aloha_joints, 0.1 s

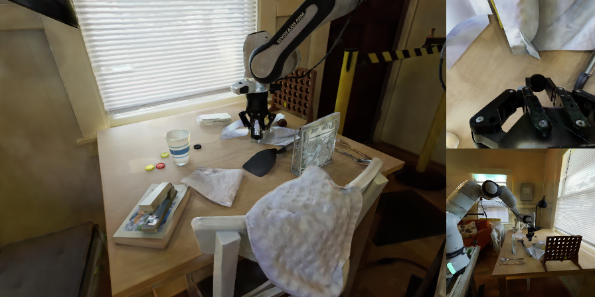R joints 11 39 -4 -98 3 137 -101, 661 85 57, -1 0 -100, -95 -31 1, 29. Camera 167 734 441, 64 -61 -47, -71 -70 -6
[0.186, 0.682, -0.065, -1.718, 0.048, 2.386, -1.765, 0.33]

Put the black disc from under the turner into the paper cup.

[0.184, 0.683, -0.063, -1.718, 0.051, 2.394, -1.767, 0.00]
